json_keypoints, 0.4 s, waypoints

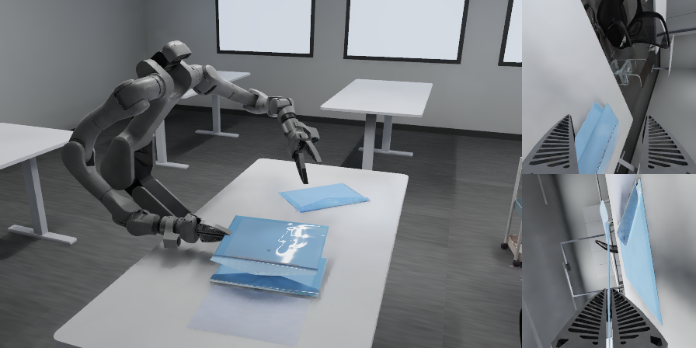R 368 -319 80, 100 8 0, -1 17 -99, 5. L 580 -20 233, 54 -62 -57, 44 -36 82, 118. Camera 982 -1666 838, -32 88 -34, 94 34 0
{"right": {"points": [247.9, -329.1, 79.7, 367.7, -321.6, 92.1, 367.4, -317.3, 67.4]}, "left": {"points": [514.9, 54.3, 300.6, 611.0, -44.9, 289.6, 549.4, 4.6, 175.9]}}

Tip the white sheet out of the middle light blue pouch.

{"right": {"points": [248.4, -330.9, 81.0, 368.2, -323.3, 90.3, 367.8, -319.0, 70.8]}, "left": {"points": [515.0, 54.3, 300.5, 611.3, -45.2, 290.1, 549.1, 5.1, 175.2]}}
